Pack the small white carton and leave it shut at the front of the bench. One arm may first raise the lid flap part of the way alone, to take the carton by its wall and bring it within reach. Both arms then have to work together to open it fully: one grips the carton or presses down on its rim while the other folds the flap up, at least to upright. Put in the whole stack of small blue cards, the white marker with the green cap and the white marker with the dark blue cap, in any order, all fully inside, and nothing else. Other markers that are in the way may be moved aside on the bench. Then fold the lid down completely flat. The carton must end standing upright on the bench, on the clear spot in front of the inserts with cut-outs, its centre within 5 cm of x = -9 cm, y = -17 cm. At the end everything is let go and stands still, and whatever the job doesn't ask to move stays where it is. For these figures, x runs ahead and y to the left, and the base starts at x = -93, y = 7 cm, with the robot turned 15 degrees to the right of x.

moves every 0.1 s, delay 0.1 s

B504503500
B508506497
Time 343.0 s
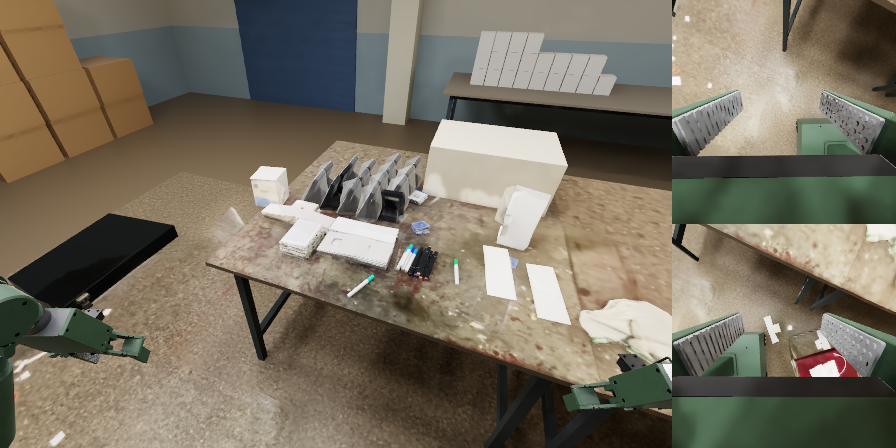C537 R612650314502596529600498500087e618638267 L395647336503595531600498499087e388632279 E500537

B512509496
B515511496
B516511495
B516511494
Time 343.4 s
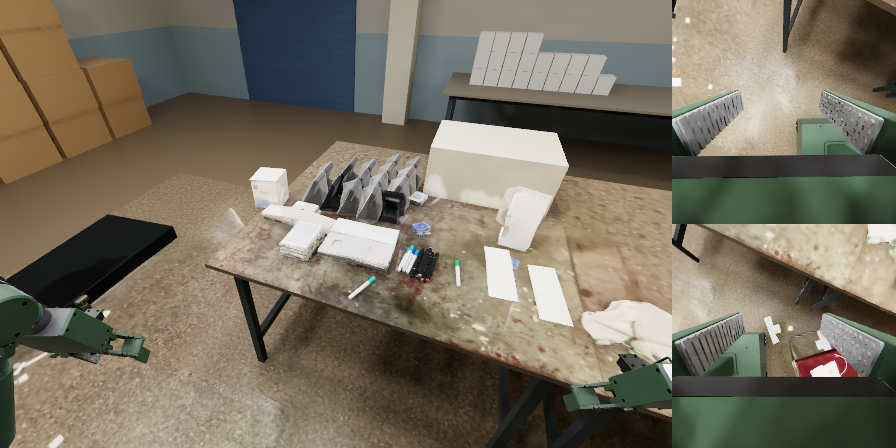C537 R613649315502596529600498500087e619637268 L395647336502595531600498499087e389632279 E500537

B515511494
B515511494
B515512494
B515512494
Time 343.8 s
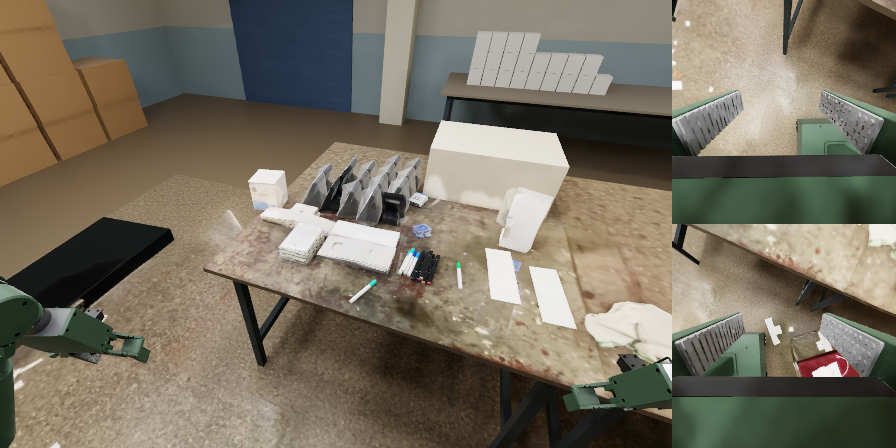C537 R612651316502596529600498500087e617638268 L394648337503595531600498499087e388633281 E500537

B516512494
B516512494
B516511494
B516511494
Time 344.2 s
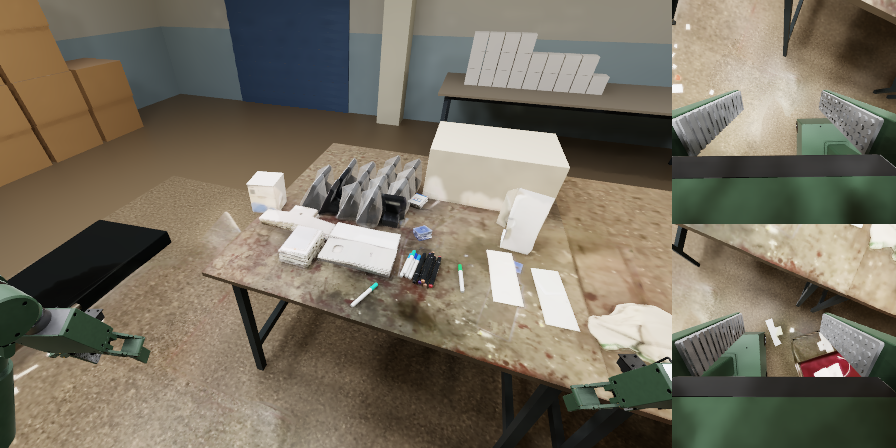C537 R609653313502596529600498499087e614640266 L392650337503595531600498498087e384635281 E500537

B515511494
B515511494
B515512494
B516512494
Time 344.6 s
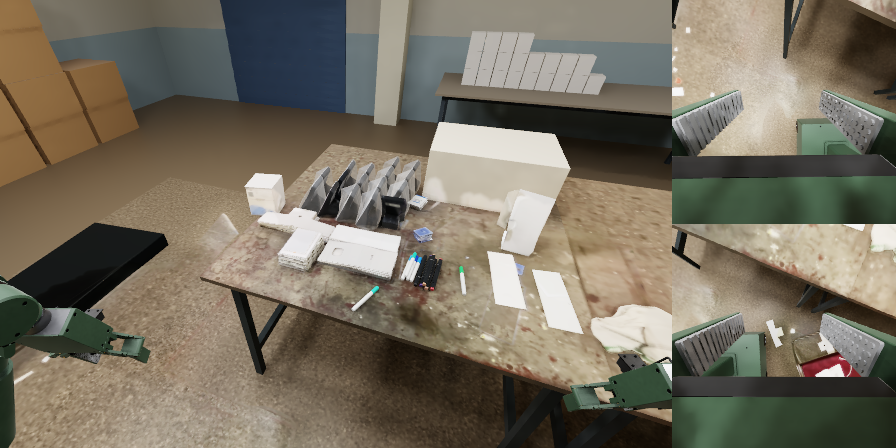C537 R608653320502596529600498500087e614641273 L391651342503595531600498499087e384635285 E500537

B516512494
B516511494
B516511494
B515511494
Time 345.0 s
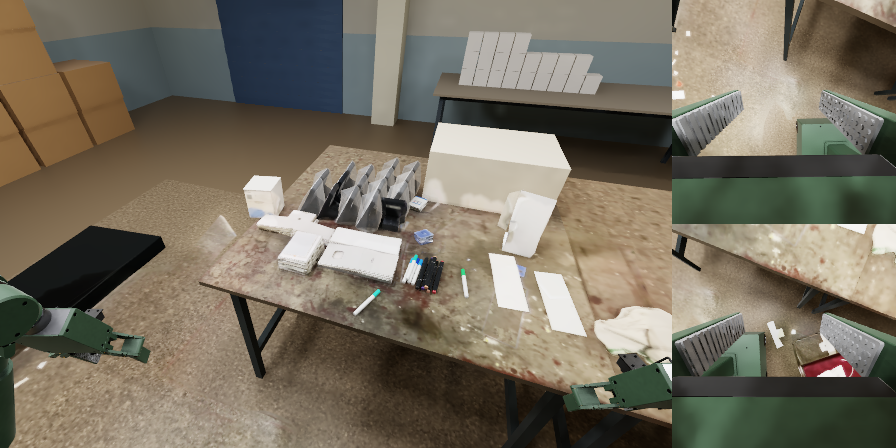C537 R609652317502596529600498500087e615640269 L392650338503595531600498499087e385635281 E500537

B515511494
B515512493
B516512494
B516512494
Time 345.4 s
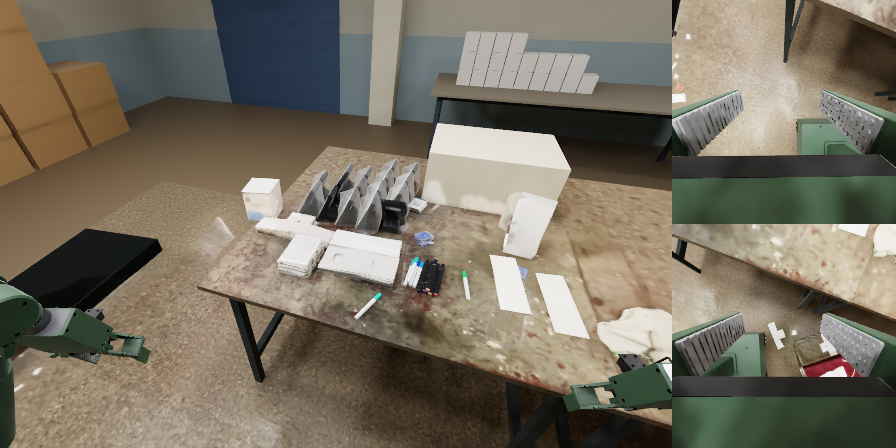C537 R613653312502596529600498500087e619640265 L396650333503595531600498499087e389635277 E500537

B516511494
B516511494
B515511494
B515512494
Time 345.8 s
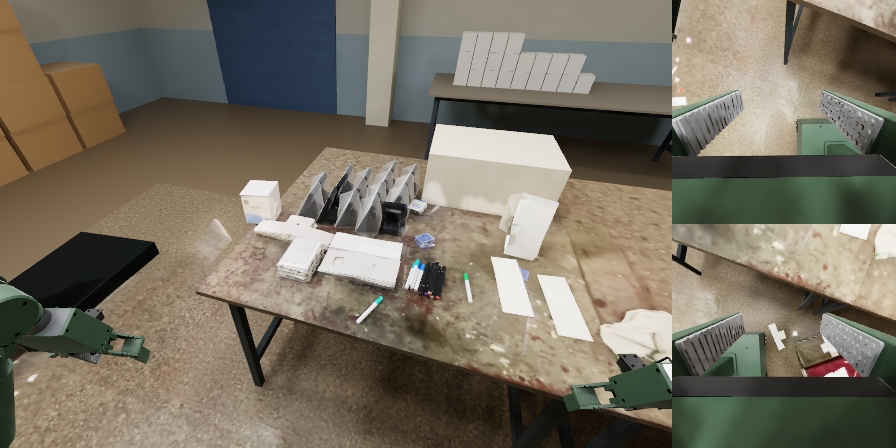C537 R611650316502596529600498500087e617637269 L394647337502595531600498499087e388632280 E500537

B515512494
B516512494
B516511494
B516511494
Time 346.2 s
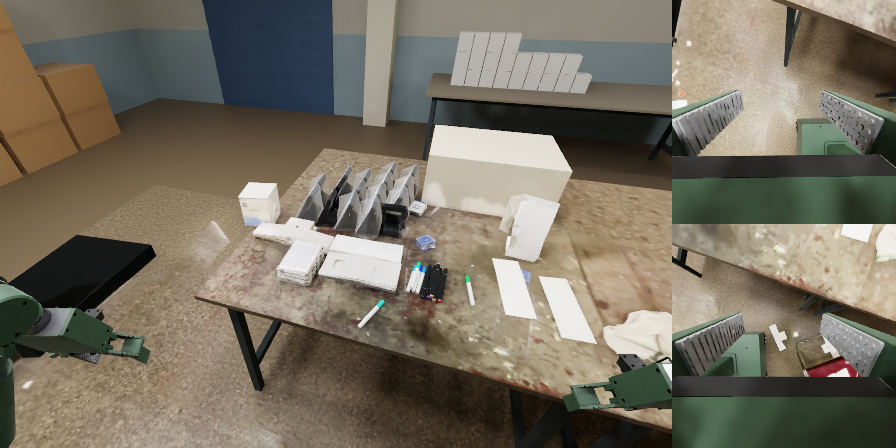C536 R610648316502596529600498500087e616635268 L393645336503595531600498499087e387630280 E500537

B515511494
B515511494
B515512494
B516512494
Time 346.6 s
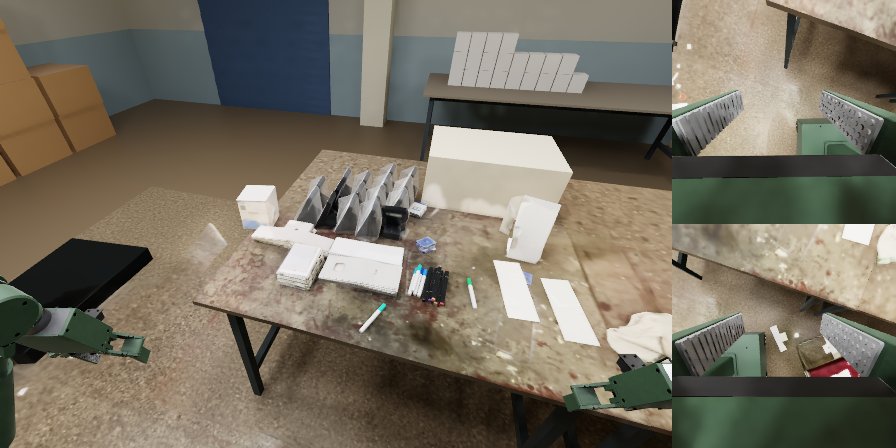C537 R611649315502596529600498500087e617637268 L394647336503595531600498499087e387631280 E500537

B516512494
B516512494
B516511494
B515511494
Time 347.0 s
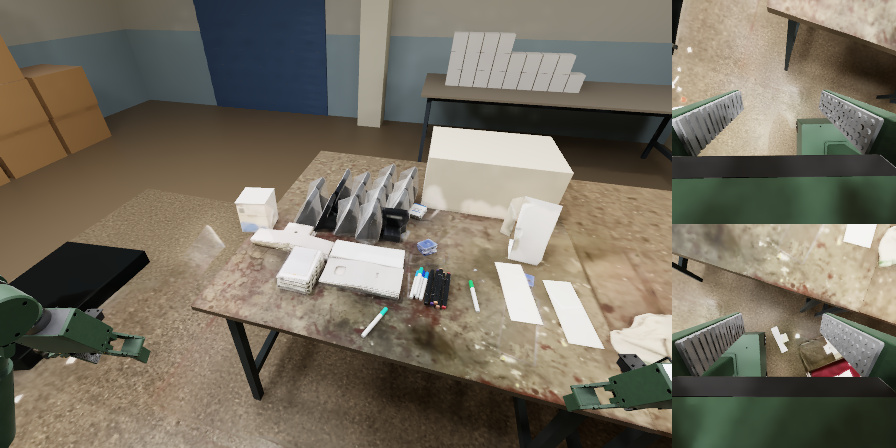C537 R611652315502596529600498500087e618639268 L394649335502595531600498499087e388634278 E500537

B515511494
B515511494
B515512494
B516512494
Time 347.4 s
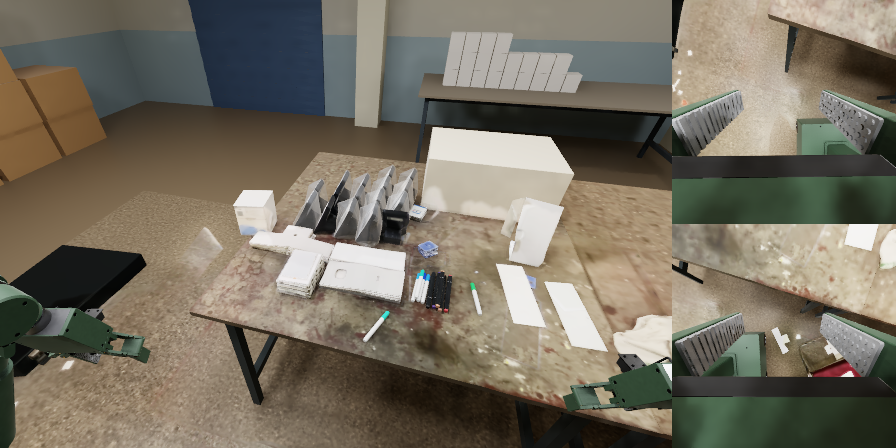C537 R611649317502596529600498500087e617637270 L394646339503595531600498499087e388631282 E500537

B516512494
B516512494
B516511493
B515511494
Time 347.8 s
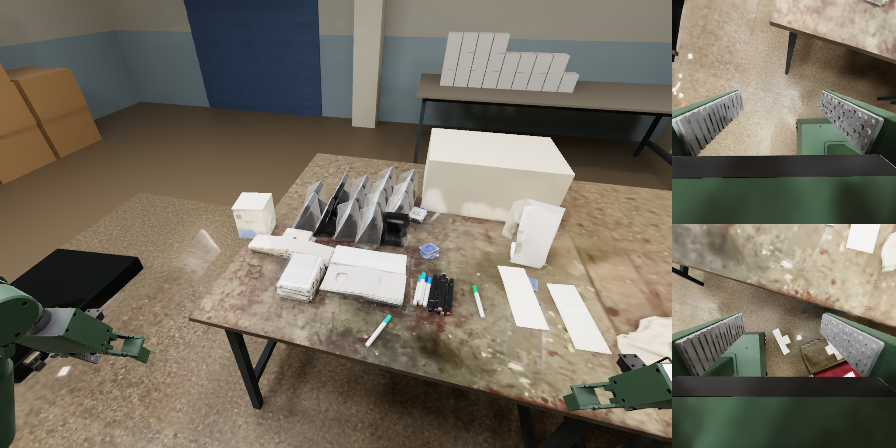C537 R611645314502596529600498500087e617633267 L394643335503595531600498499087e387627279 E500537

B515511494
B515511494
B515512494
B515512494
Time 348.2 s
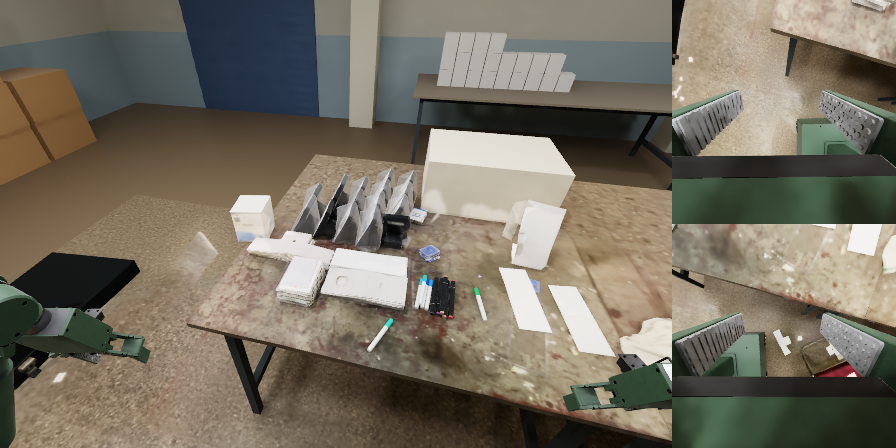C538 R612650315502596529600498500087e618638268 L395648336502595531600498499087e389632279 E500537

B516512494
B516511494
B516511494
B515511494
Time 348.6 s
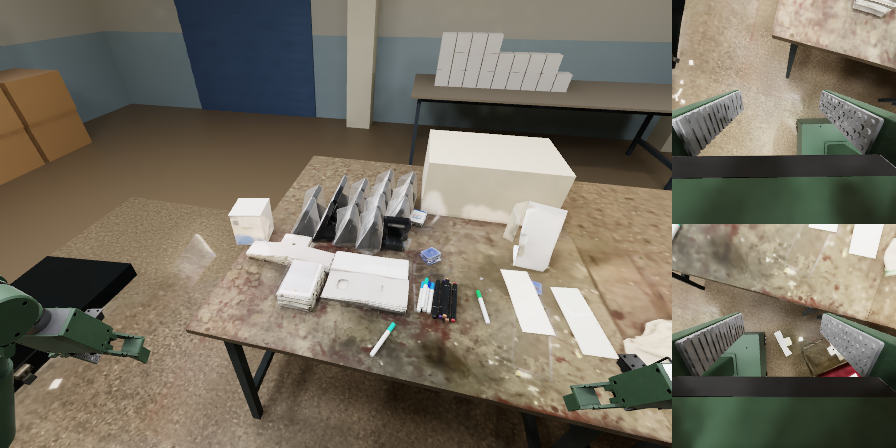C537 R611651316502596529600498499087e616638268 L394648338503595531600498498087e387633282 E500537

B515512494
B515512494
B515512494
B516511494
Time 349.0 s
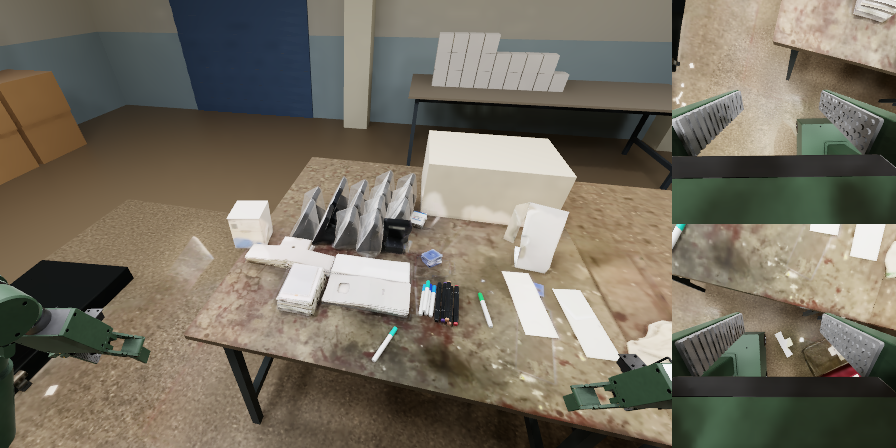C537 R614650317502596529600498500087e620637270 L397647337502595531600498499087e391632281 E500537

B516511494
B516511494
B515512494
B515512494
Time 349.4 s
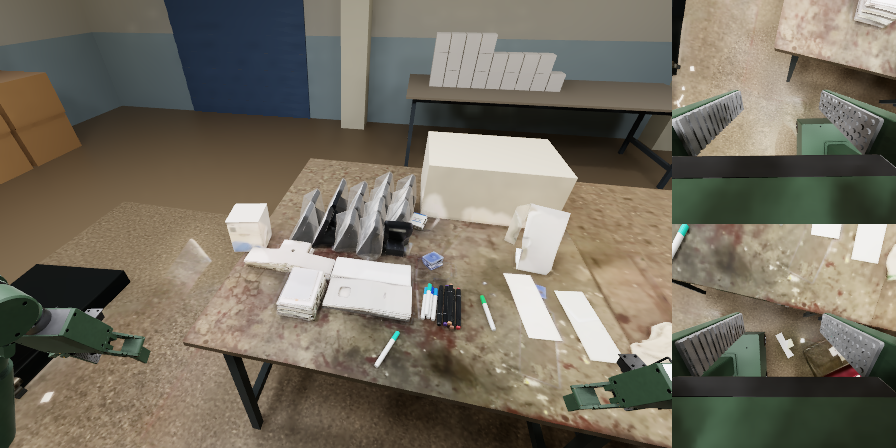C537 R612649313502596529600498500087e618636266 L395646335503595531600498499087e388631278 E500537

B515512494
B515511494
B516511494
B516511494
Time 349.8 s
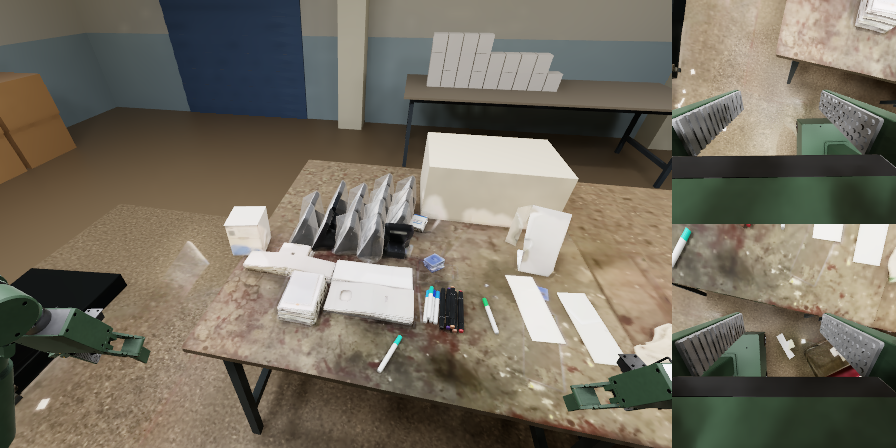C537 R611650314502596529600498500087e617637267 L394647336503595531600498499087e387632280 E500537

B516512494
B515512494
B515512493
B515512494
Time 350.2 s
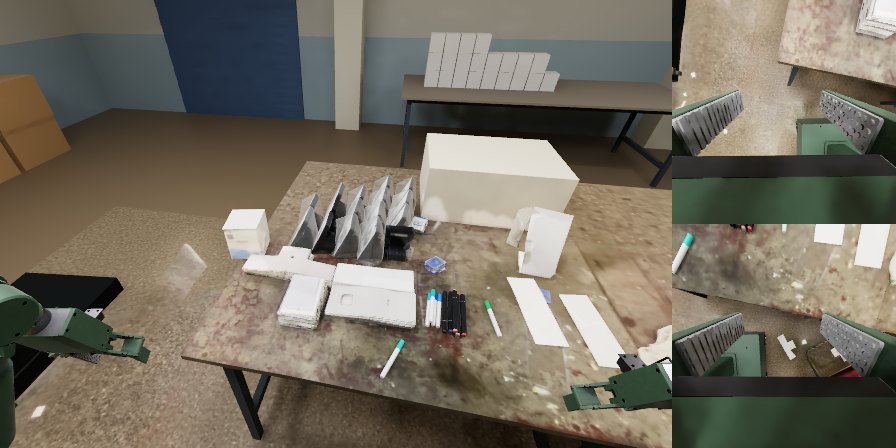C537 R613650316502596529600498501087e619637269 L395647336502595531600498499087e389632279 E500537

B515511494
B516511494
B516511494
B516511494
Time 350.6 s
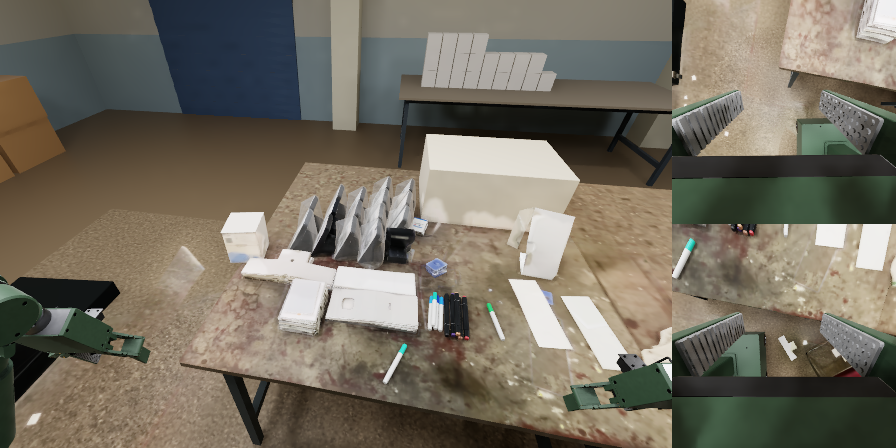C536 R610648317502596529600498500087e616635269 L393645338503595531600498499087e386630281 E500537

B515512494
B515512494
B515512494
B515512494
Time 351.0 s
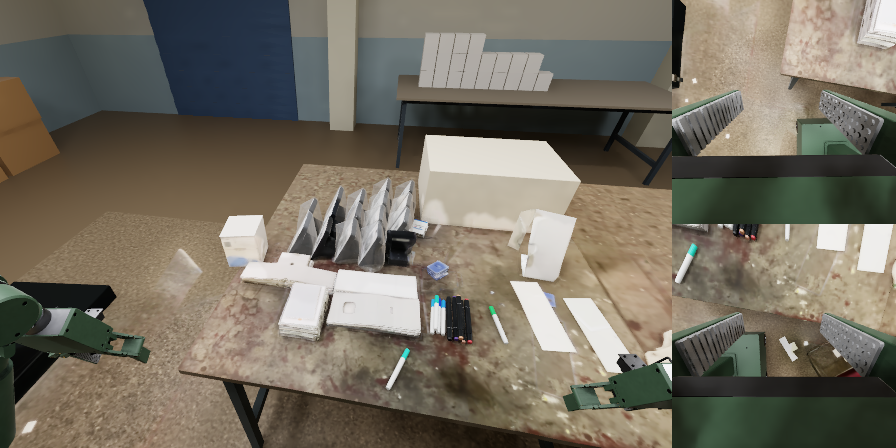C537 R613649317502596529600498500087e619637270 L396646338502595531600498499087e390631281 E500537

B515511494
B515511494
B515511494
B516512494
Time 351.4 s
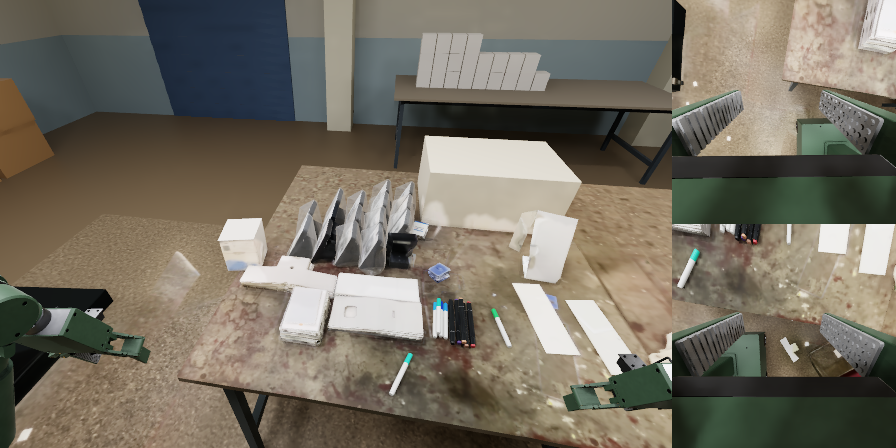C538 R610653317502596529600498500087e616641270 L393651337502595531600498499087e386635281 E500537

B516512494
B516512494
B516512494
B515511494
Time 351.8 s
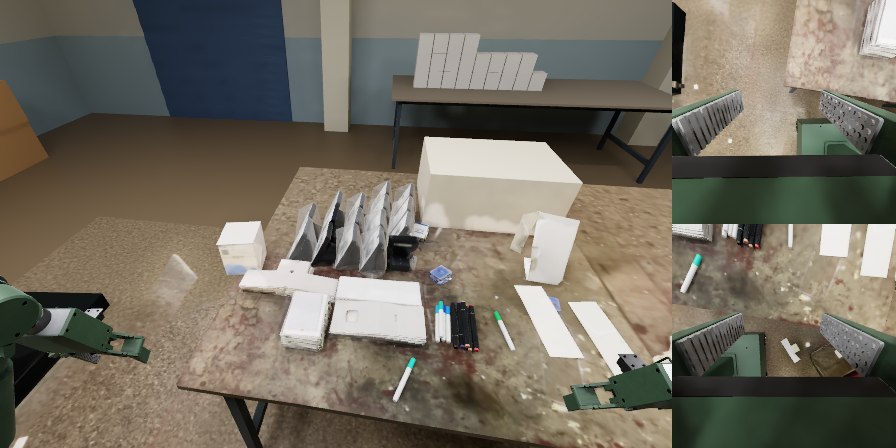C537 R610650314502596529600498499087e615638267 L393647337503595531600498498087e386632280 E500537

B515511494
B515511494
B515512494
B515512493
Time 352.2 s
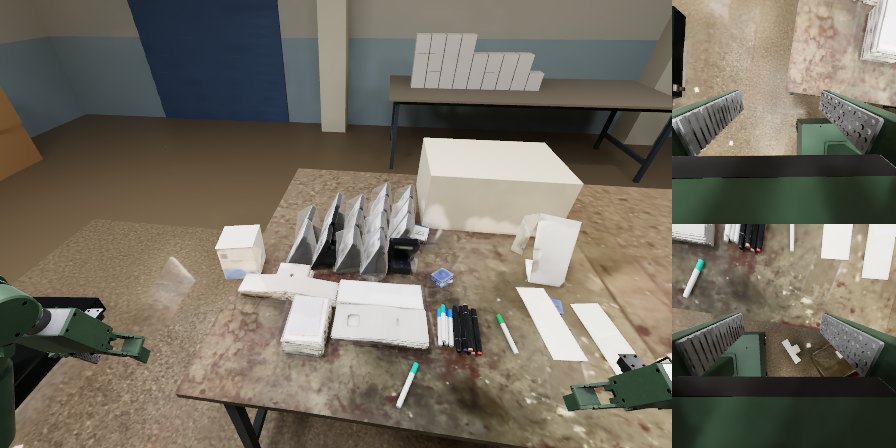C537 R610651316503596529600498498087e615638269 L393648341503595531600498497087e386633285 E500537

B515512494
B515512494
B516511494
B516511494
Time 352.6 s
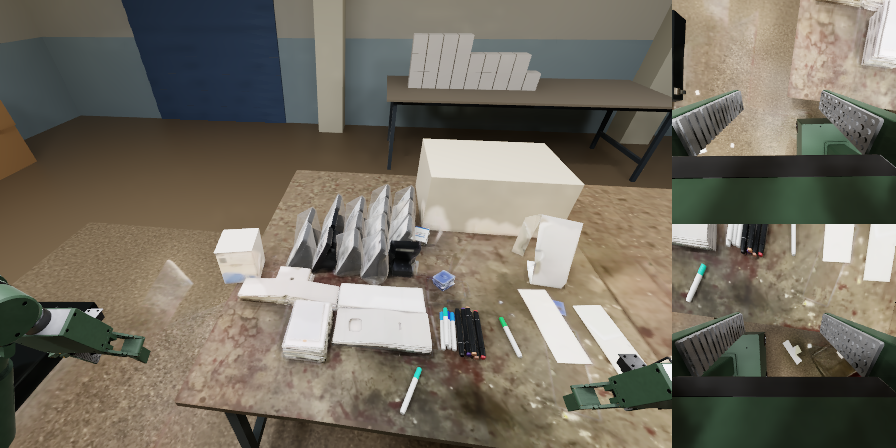C537 R612649313502596529600498499087e618637265 L395647335503595531600498498087e388632279 E500537

B516511494
B515512494
B515512494
B515512494
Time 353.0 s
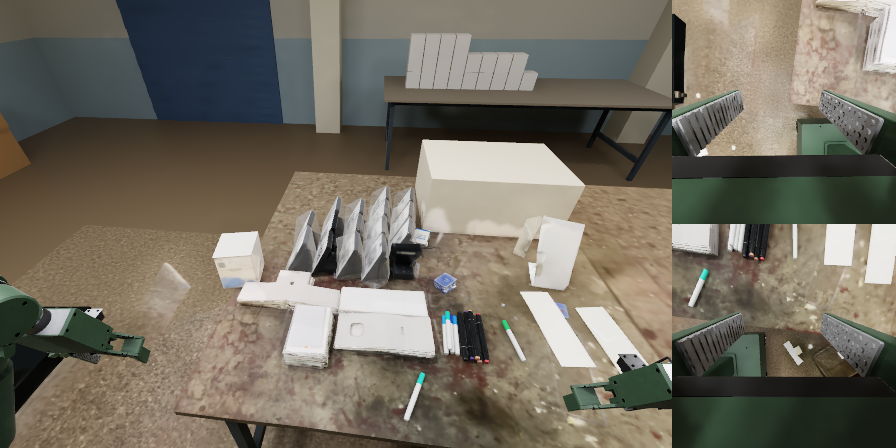C537 R615649318502596529600498500087e621637271 L398647339503595531600498499087e392631282 E500537

B515512494
B515511494
B515511494
B515511494
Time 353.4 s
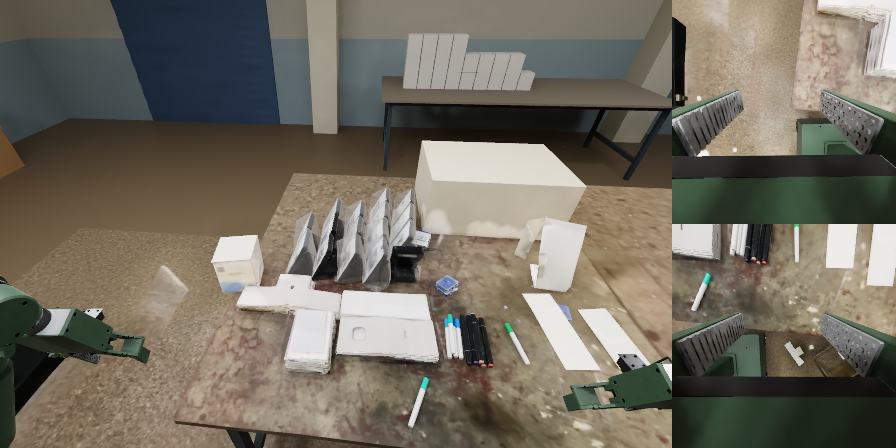C537 R610652312502596529600498500087e616640265 L393650333503595531600498499087e386634277 E500537

B516512493
B516512494
B516512494
B515512494
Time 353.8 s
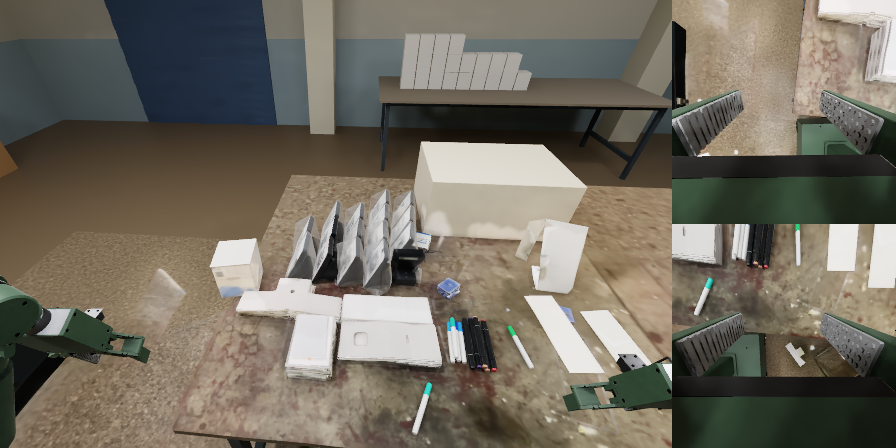C537 R613655319502596529600498500087e619643271 L396652340503595531600498499087e389637283 E500537

B515511494
B515511494
B515511494
B515512494
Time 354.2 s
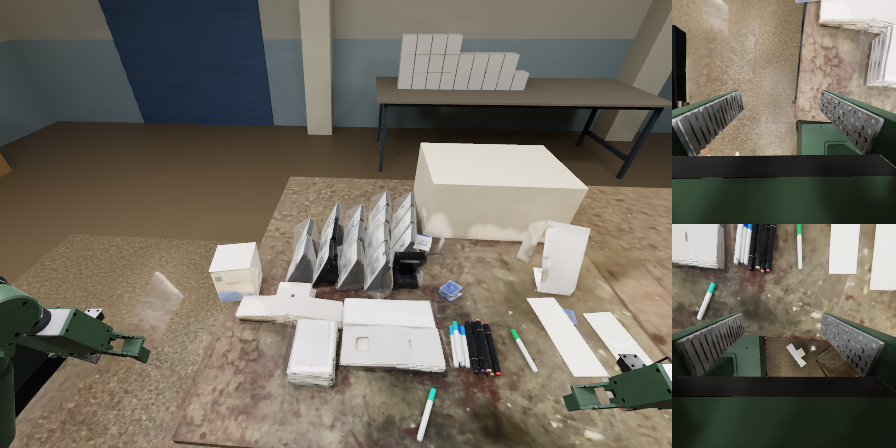C537 R611647318502596529600498500087e617634271 L394644340503595531600498498087e388629283 E500537

B515512494
B515512494
B515512494
B515511494
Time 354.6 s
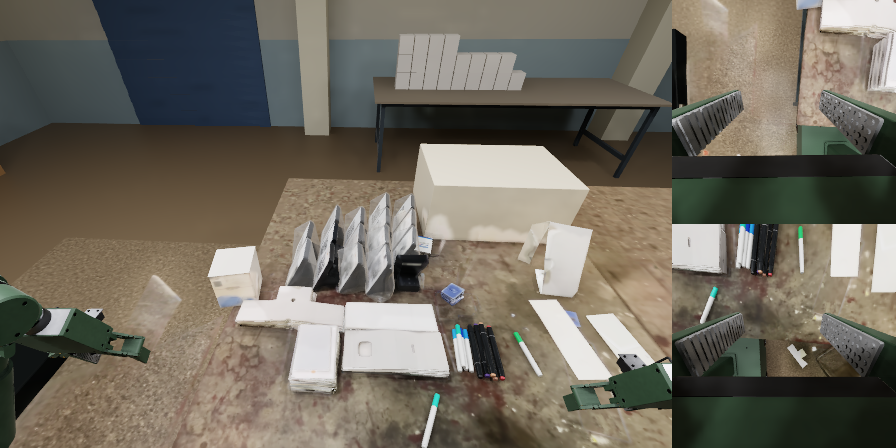C537 R612651317502596529600498499087e618638269 L395648339503595531600498498087e388633282 E500537

B516511494
B516511494
B516512494
B515512494
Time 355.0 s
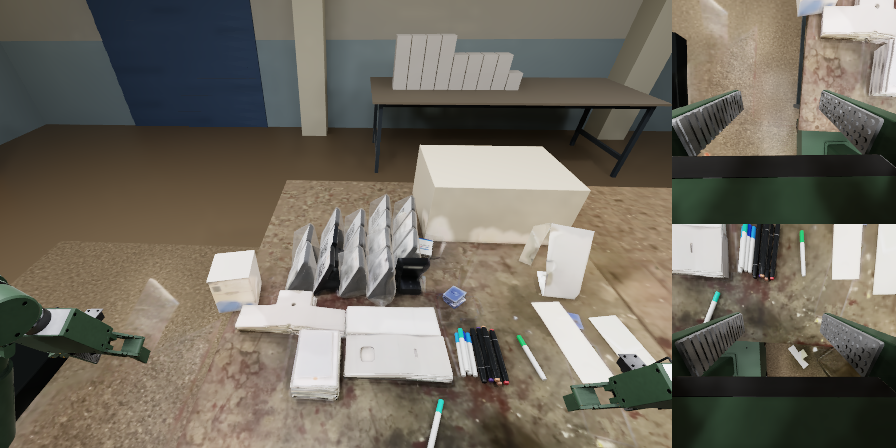C537 R616651311502596529600498499087e621639264 L398649334503595531600498498087e392633277 E500537

B515512494
B515512494
B515511494
B515511494
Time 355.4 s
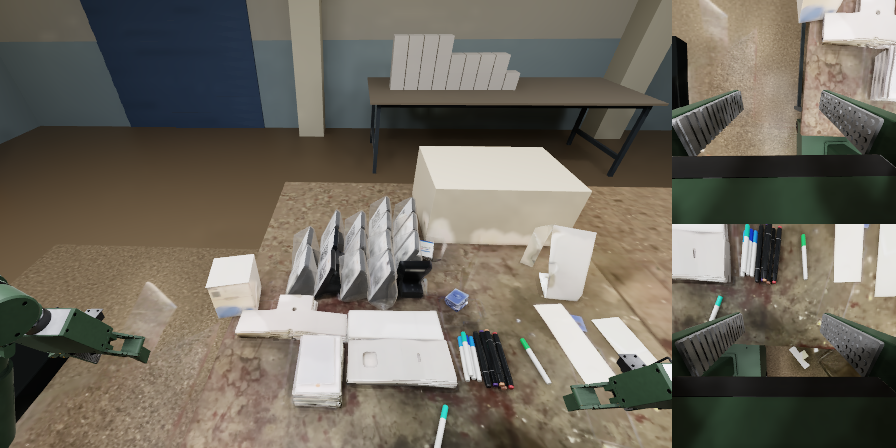C537 R613650312502596529600498500087e619638265 L395648333503595531600498499087e389632276 E500537

B515511494
B515512494
B515512494
B515512494
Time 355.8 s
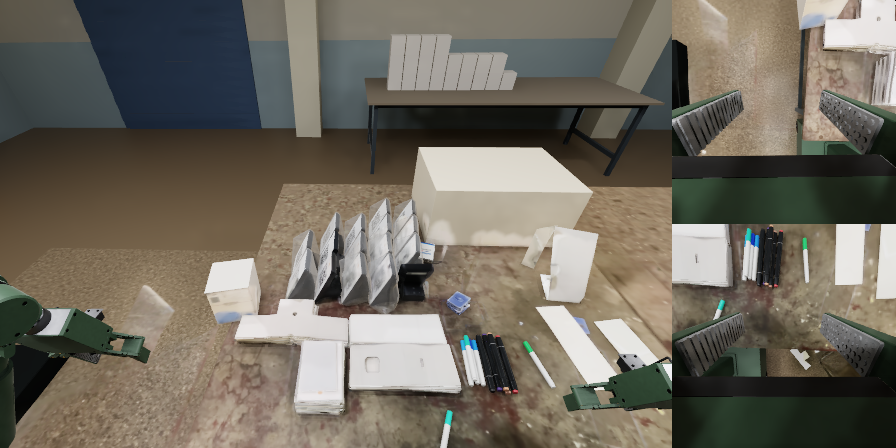C537 R615647317502596529600498501087e621635270 L397645336502595531600498500087e391629279 E500537

B515512494
B515512494
B516511494
B512509495
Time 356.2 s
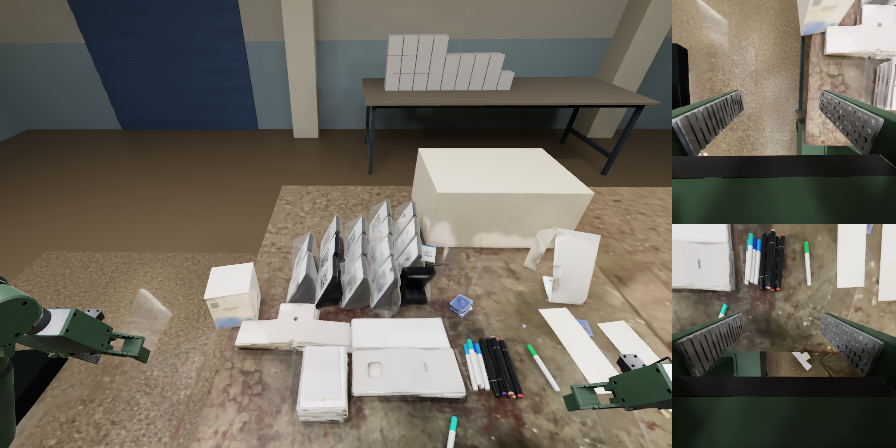C537 R611648317502596529600498500087e617636270 L394646339503595531600498499087e387631282 E500537

B508506497
hold
hold
hold
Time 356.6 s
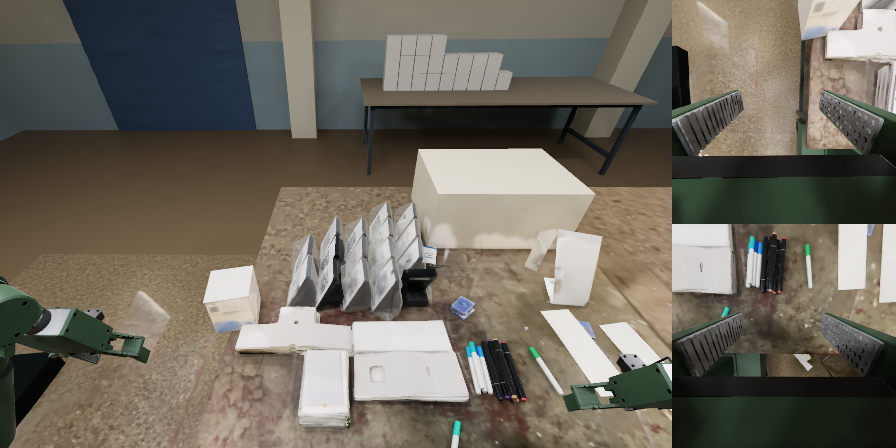C537 R610651314502596529600498499087e615639267 L392649337503595531600498498087e386634280 E500538

hold
E490585
E490585
E496540
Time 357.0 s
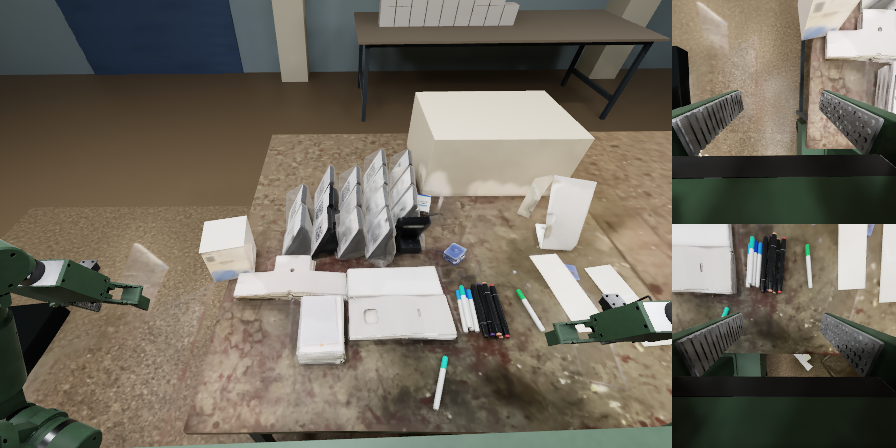C546 R611647315501596529600498502087e618635268 L393645332502595531600498501087e388630275 E499547

E499507
hold
hold
L500501501500501500500e499500500
L502504504499505500500e498499500
